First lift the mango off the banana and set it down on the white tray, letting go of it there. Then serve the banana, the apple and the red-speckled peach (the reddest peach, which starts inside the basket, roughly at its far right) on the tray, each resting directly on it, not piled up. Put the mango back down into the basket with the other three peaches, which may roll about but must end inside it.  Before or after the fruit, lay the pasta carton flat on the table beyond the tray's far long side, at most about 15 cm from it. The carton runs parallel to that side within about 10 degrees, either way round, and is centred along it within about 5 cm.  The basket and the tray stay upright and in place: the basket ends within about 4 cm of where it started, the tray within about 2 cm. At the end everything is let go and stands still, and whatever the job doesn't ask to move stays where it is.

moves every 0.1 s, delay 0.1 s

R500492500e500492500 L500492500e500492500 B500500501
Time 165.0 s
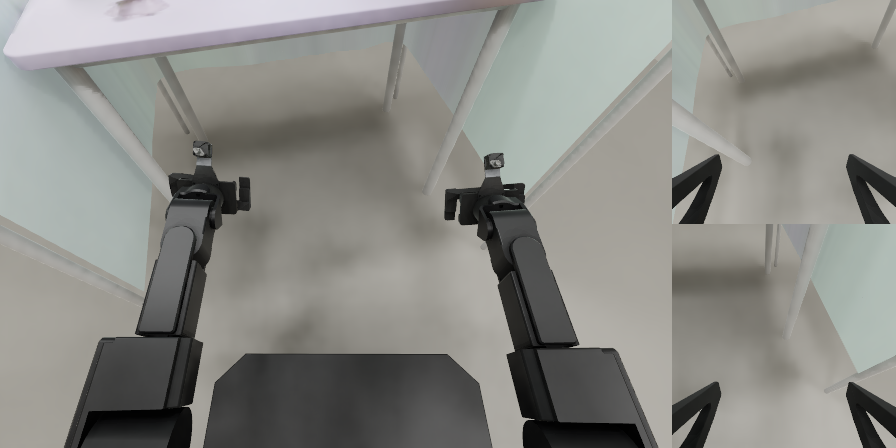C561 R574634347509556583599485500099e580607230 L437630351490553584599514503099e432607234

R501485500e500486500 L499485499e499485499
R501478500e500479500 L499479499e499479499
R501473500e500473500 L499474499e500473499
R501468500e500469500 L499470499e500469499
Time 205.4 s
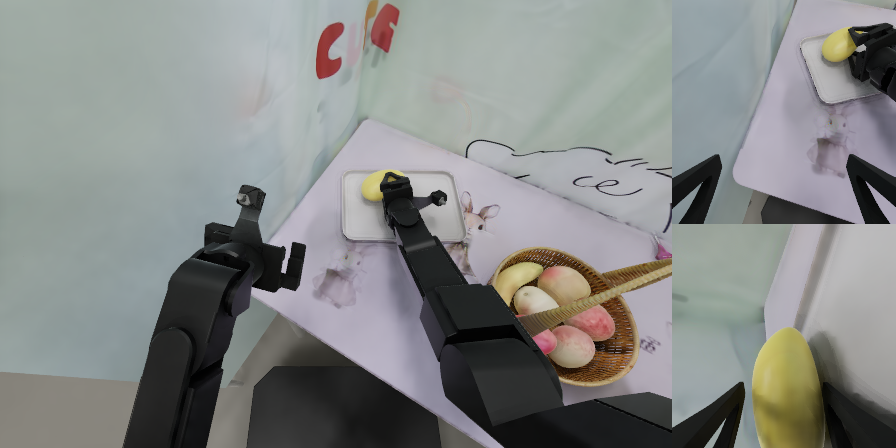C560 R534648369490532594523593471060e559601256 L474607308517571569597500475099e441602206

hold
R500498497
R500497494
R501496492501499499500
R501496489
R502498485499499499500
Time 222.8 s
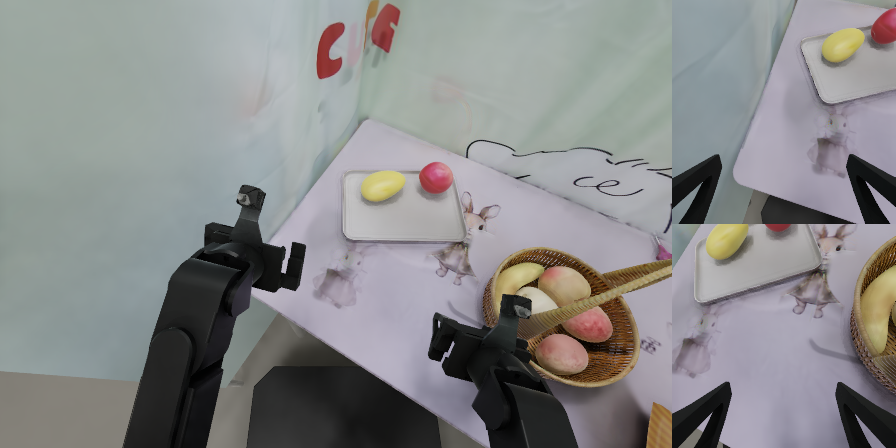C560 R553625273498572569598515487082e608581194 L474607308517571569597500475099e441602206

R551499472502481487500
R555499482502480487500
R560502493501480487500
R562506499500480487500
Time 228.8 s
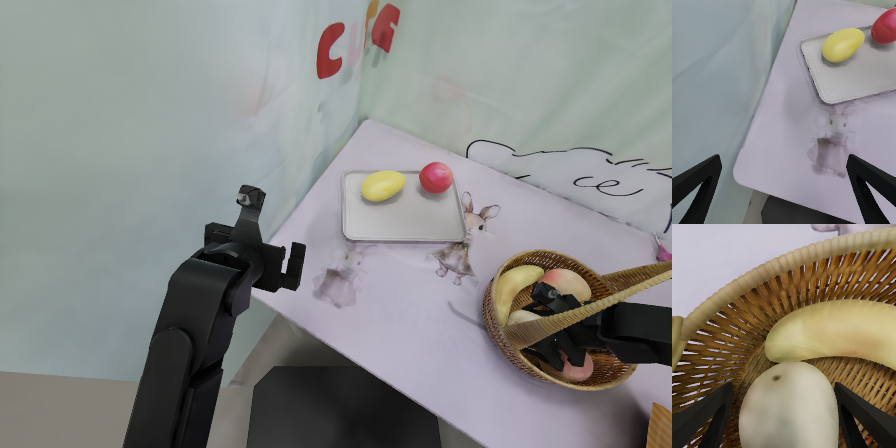C560 R590648282457588520556509582078e641550228 L474607308517571569597500475099e441602206

hold
hold
R503492499
R507486498
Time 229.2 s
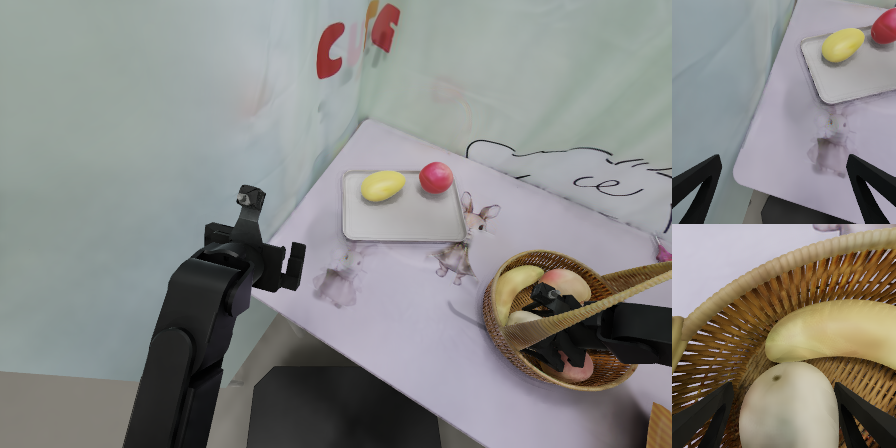C560 R590648281456588519556510582078e641549228 L474607308517571569597500475099e441602206

R511482498501500499500
R512481502
R516477503502505498500
R522474507503509496500
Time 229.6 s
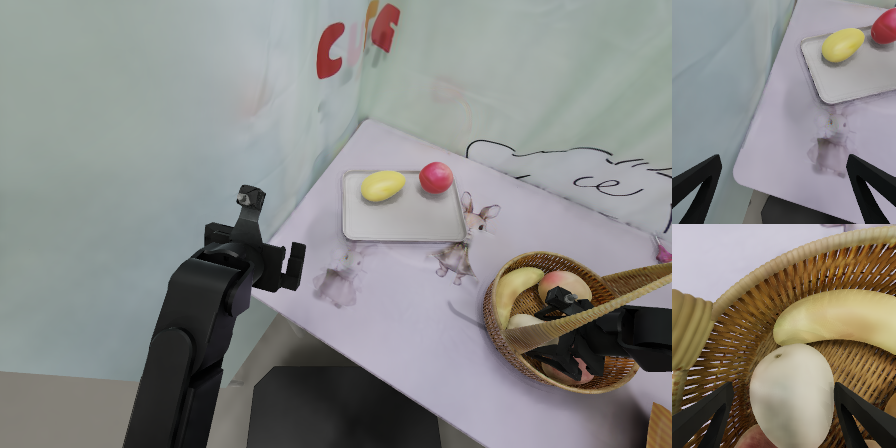C560 R593643278457588518557511582078e644542228 L474607308517571569597500475099e441602206

R527475508503516491500
R526478512504522488500
R518482509504522489508
R515485510504521490508
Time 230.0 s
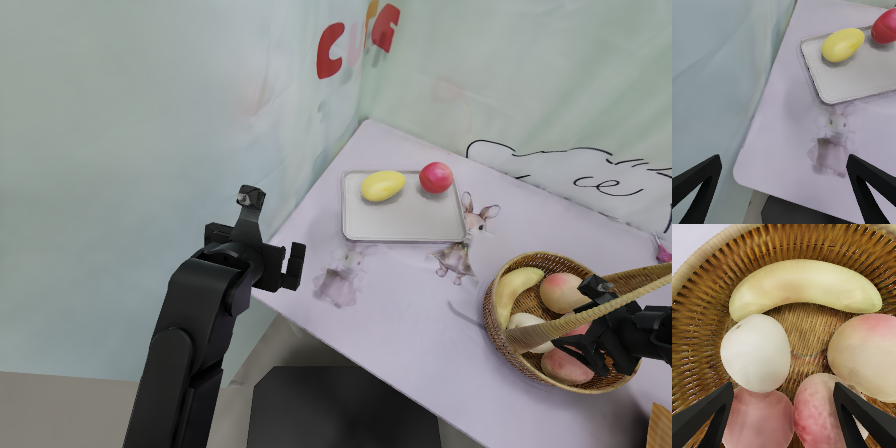C560 R605636280477593529578500563080e646532226 L474607308517571569597500475099e441602206

R513489510505519491506
R512492510505519492500
R509497507505518494500
R504500506505517496500
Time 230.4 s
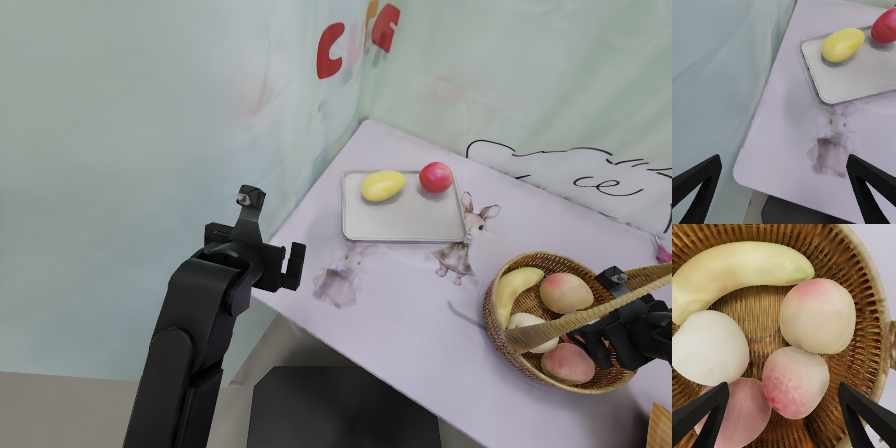C560 R613633281501593536591484538086e646532224 L474607308517571569597500475099e441602206

R500500505503509498500
R497497508503502500500
R501494510503500500500
R501494510504500500500
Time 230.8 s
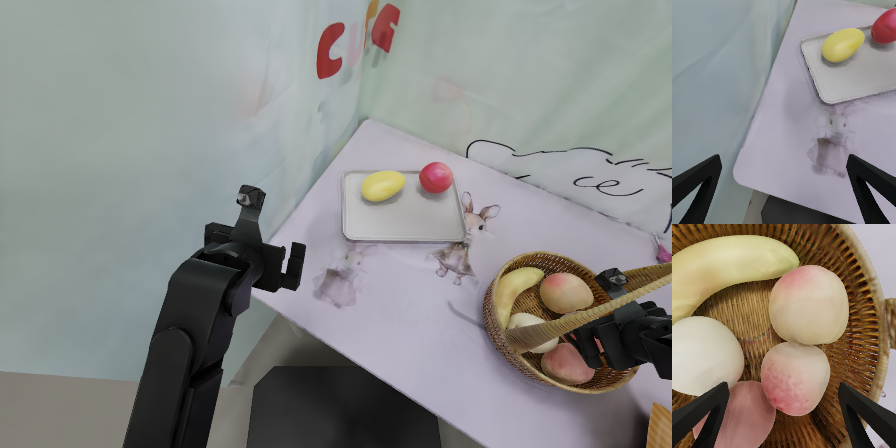C560 R613635280507593536594482528086e645536221 L474607308517571569597500475099e441602206

R502494510503501499500
R502495507
R500496507
R500497506
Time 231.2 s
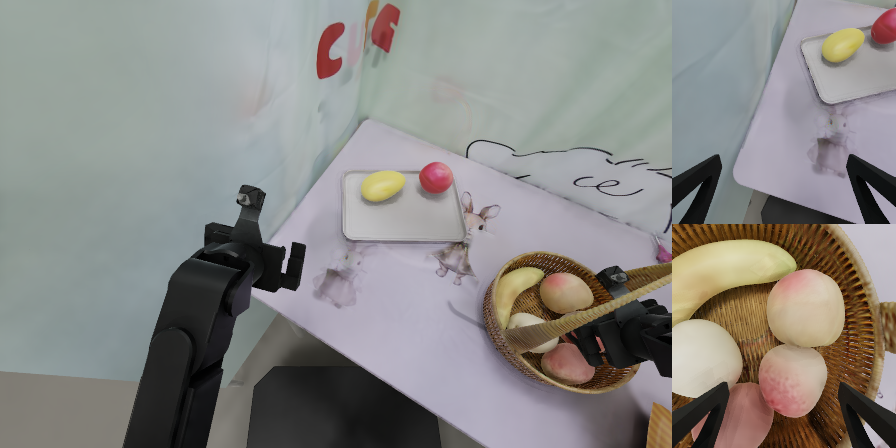C560 R614634281508593537594481527086e645536221 L474607308517571569597500475099e441602206

R500498504
R501498502
R501498502
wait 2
R502503499499505500500
R505507497497511499500
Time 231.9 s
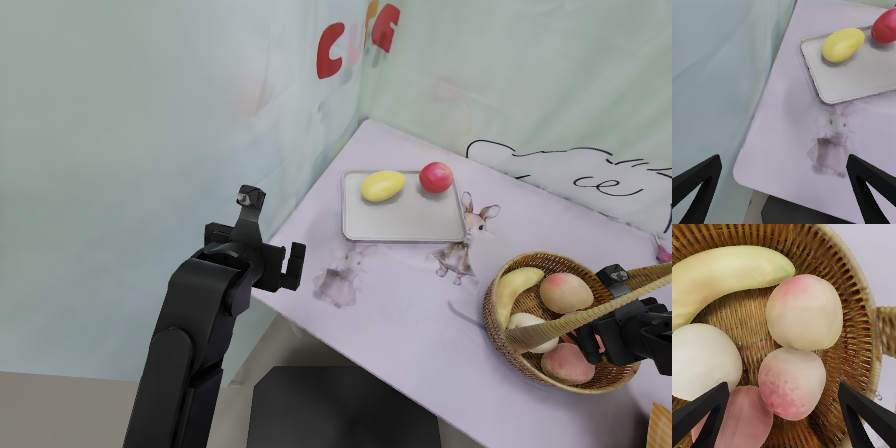C560 R614634281509592537595481526086e645537221 L474607308517571569597500475099e441602206

R506512496494516500500
R506513497493517500500
R509514500494516500500
R508515500494514500500
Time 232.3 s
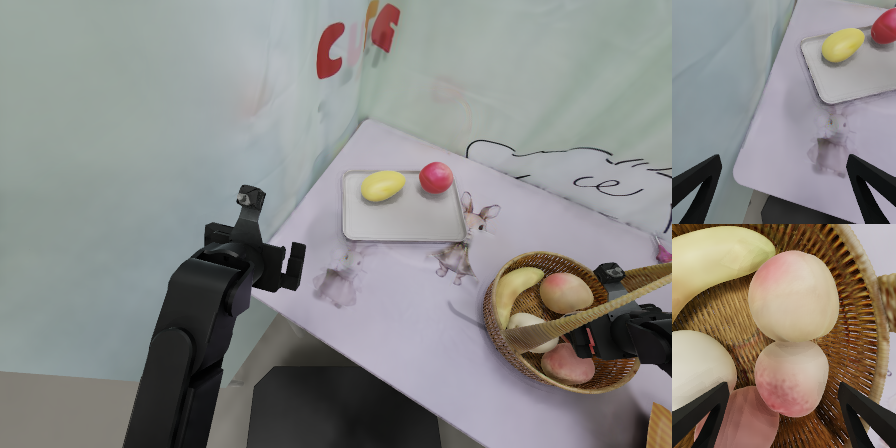C560 R615638281516595528598481508086e643545219 L474607308517571569597500475099e441602206

R508516499494510499500
R506515500496507499500
R506515496496505499500
R505515496496504500500
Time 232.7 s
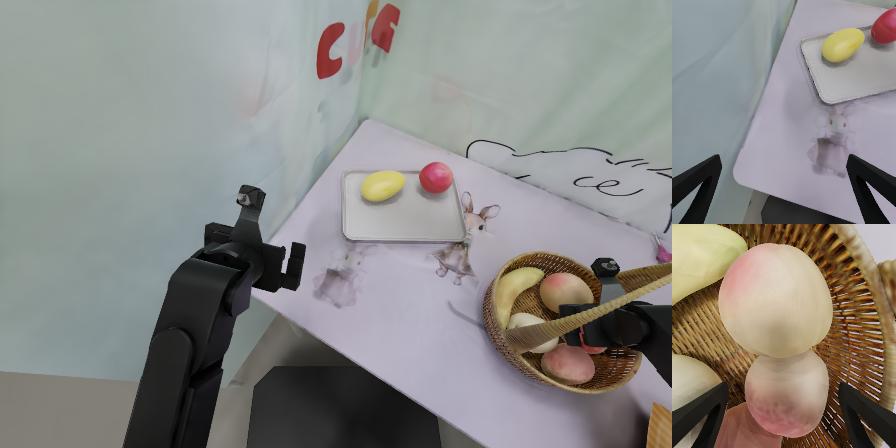C560 R617642282520596521598481496086e640551220 L474607308517571569597500475099e441602206

R505514497497503499500
R505513498497502499500
R502510496497501500500
R503505496
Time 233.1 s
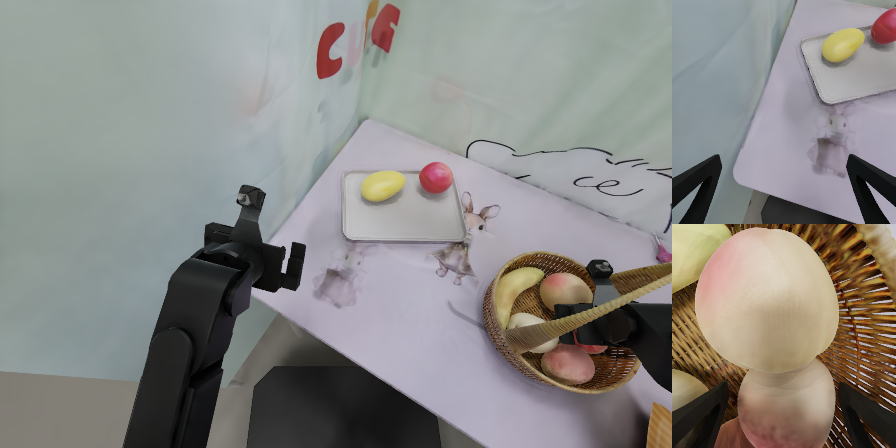C560 R619646283521596518598480493086e638555221 L474607308517571569597500475099e441602206

R502503496498500500467
R501503495498500500467
R502503496498500500480
R502503496499500500485
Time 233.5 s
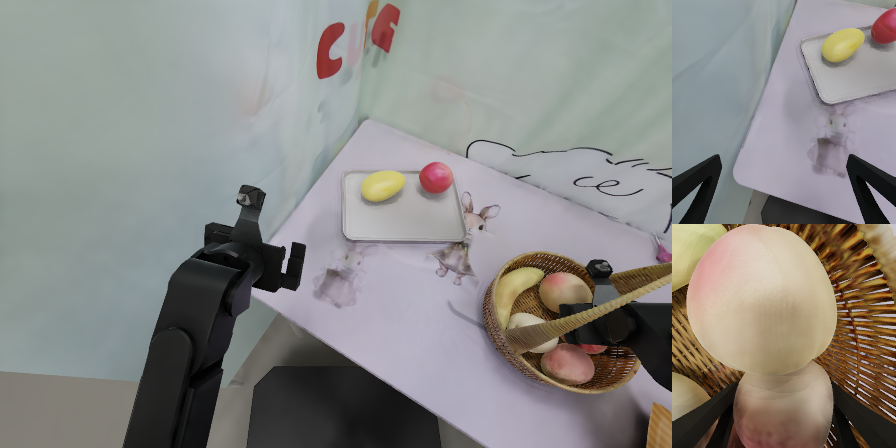C560 R619646283521596518598480493069e638555221 L474607308517571569597500475099e441602206

R502503496499500499485
R502503495499500499485
R501500494501501500490
R501496494505501501490
R500492491506501501490
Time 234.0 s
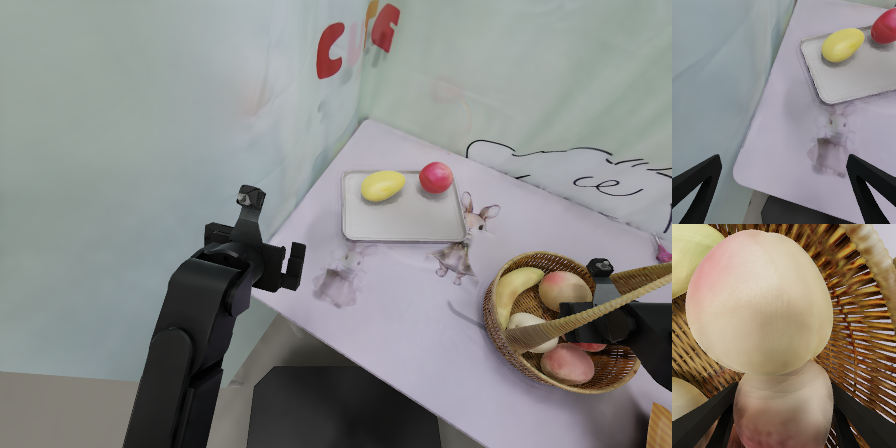C560 R619646284521595523598480492069e638554220 L474607308517571569597500475099e441602206

R500491489506501501490
R499487494508501502490
R499485495509501502490
R500483495510501501490
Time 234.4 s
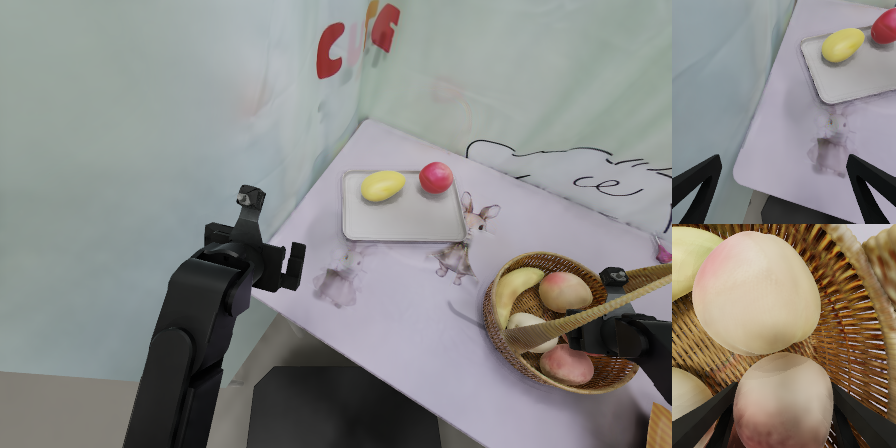C560 R619643281520592534598483488069e639552214 L474607308517571569597500475099e441602206

R499482494510501502490
R499480493511501502490
R499478493513500501490
R498485494507500501490
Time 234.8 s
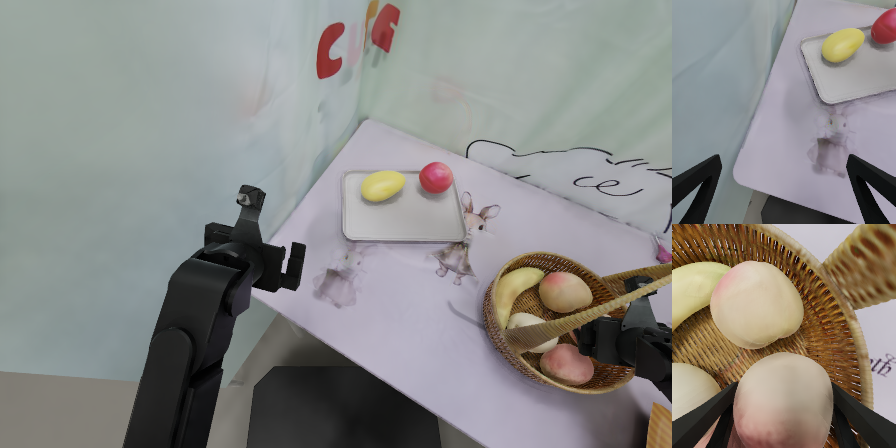C560 R619638280520586547598486484069e639549208 L474607308517571569597500475099e441602206

R497494495e499496490
R498496500e499499495
R499495502
R498498499
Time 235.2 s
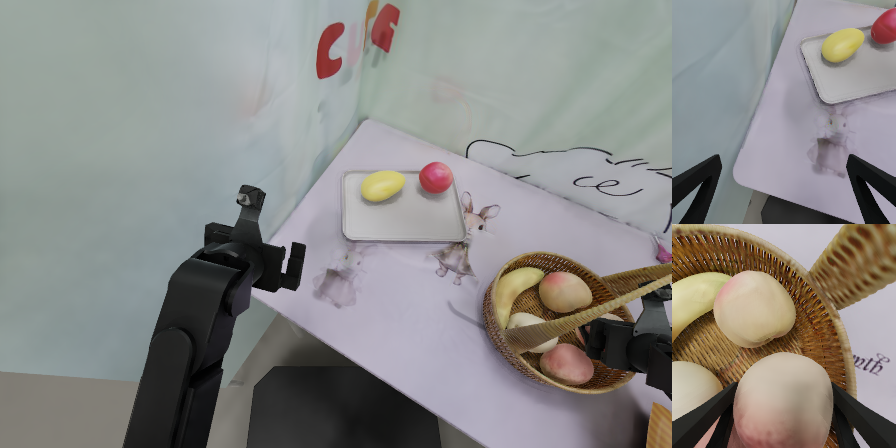C560 R620635279520584550598487483069e639547205 L474607308517571569597500475099e441602206

R497498498
R498498498
R499498499
hold
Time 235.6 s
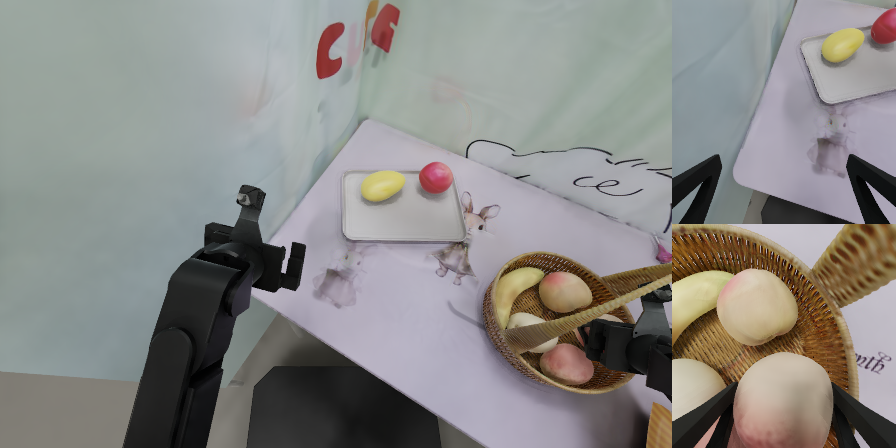C560 R619635279519584550598488483069e639547205 L474607308517571569597500475099e441602206

hold
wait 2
R502494497502502502490
R504489495504505504490
R506485491503508506490
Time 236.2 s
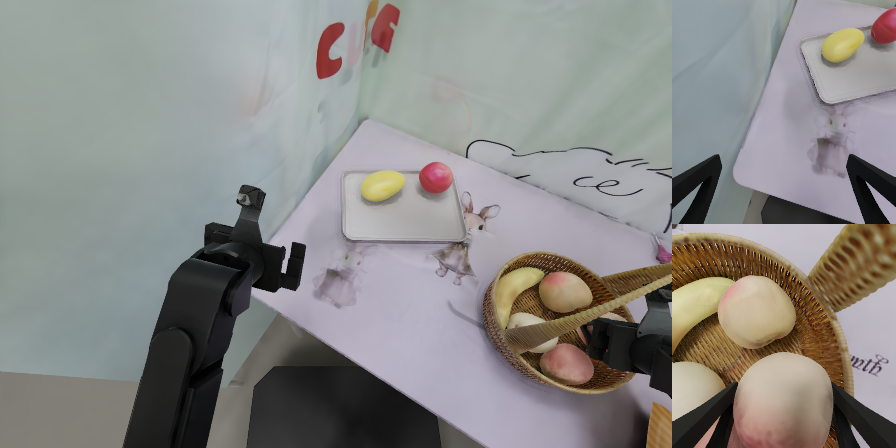C560 R620633279519583552598489481069e639546203 L474607308517571569597500475099e441602206

R507482493504508506490
R512476496505509507490
R516474496505511508490
R529468500505513508490
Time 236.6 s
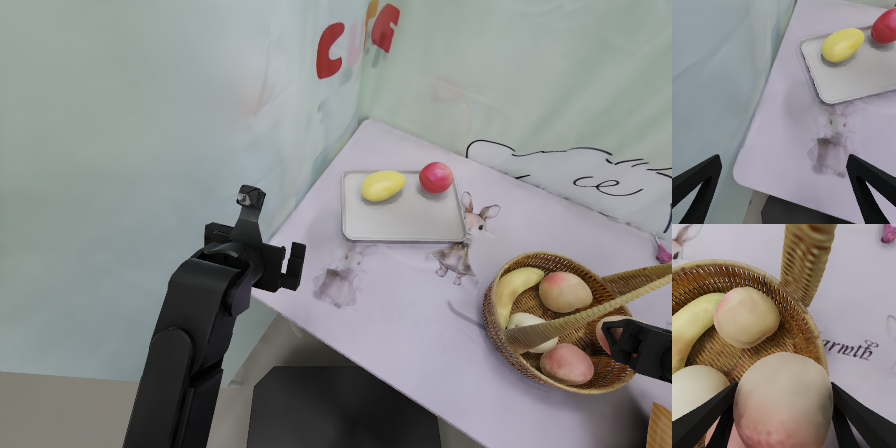C560 R625625276518582555594501467069e639539195 L474607308517571569597500475099e441602206

R537465503505515510490
R548462511503516509490
R551464515501517509490e496495490
R548465530500517508490e504502509
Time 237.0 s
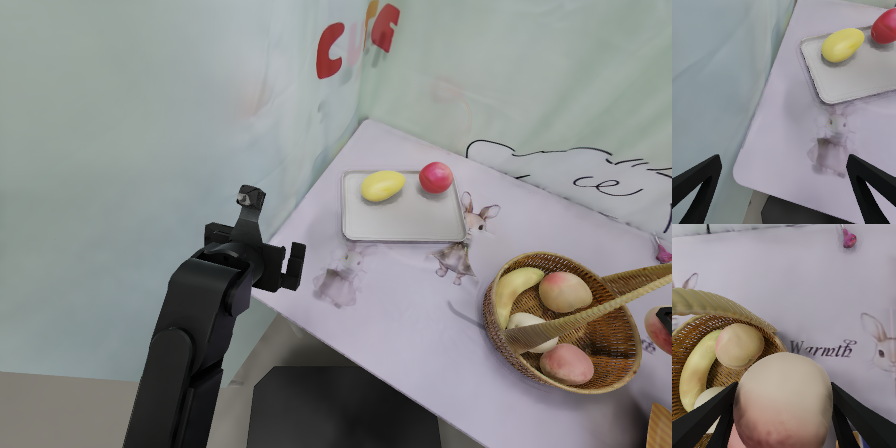C560 R638611278515584553585517450069e638533190 L474607308517571569597500475099e441602206

R540466542500517510490
R520467559501512509490
R508468566500510507490
R489480556498506508490
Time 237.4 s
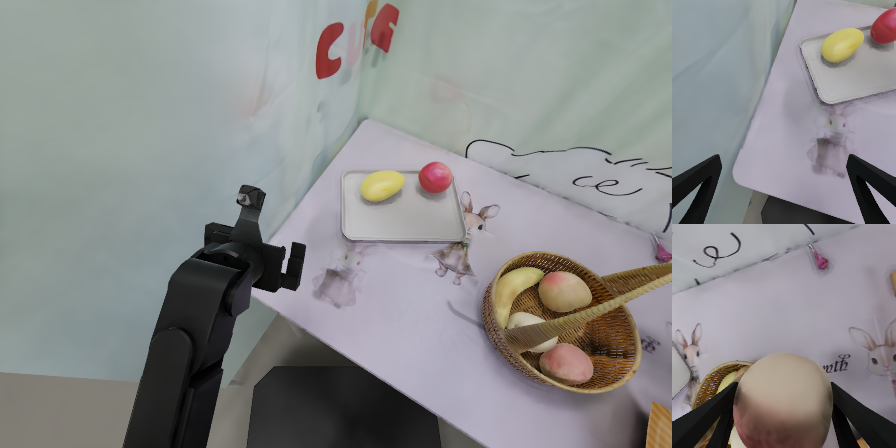C560 R647602293513587548570526433069e641534198 L474607308517571569597500475099e441602206

R483488543497505507490
R480495532496504506490e505505540
R478496529497502505490e502509536
R475498528497501504490
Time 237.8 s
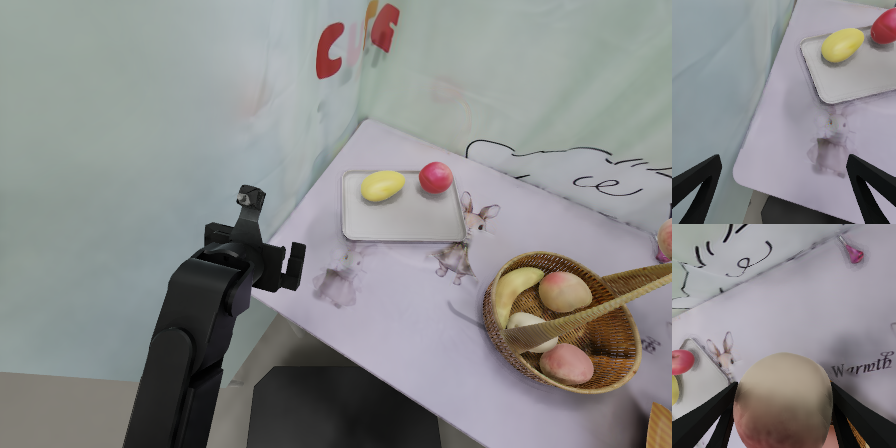C560 R637597310507590544562530428069e645535219 L474607308517571569597500475099e441602206

R472502525495500505490
R468505526494498505490
R467509525492497505490
R464514526490495504490
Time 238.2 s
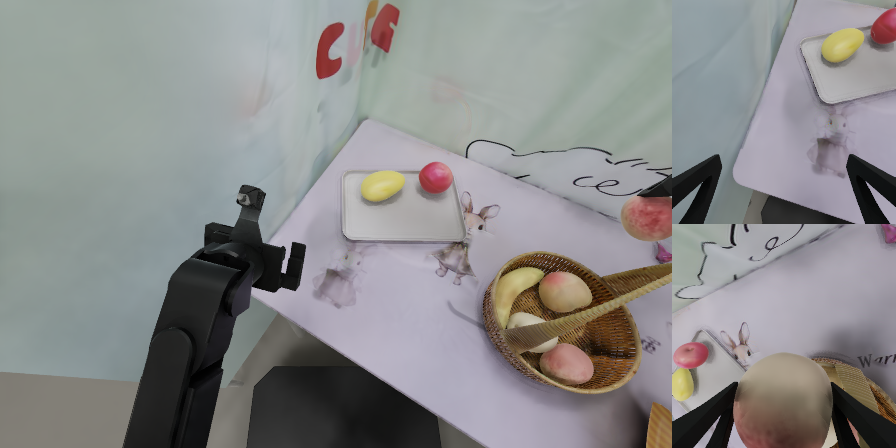C560 R626598318501593537562528427069e644539232 L474607308517571569597500475099e441602206

R465515527489493503490
R463519527487491502490
R464522526486491500490
R462524527485490498490
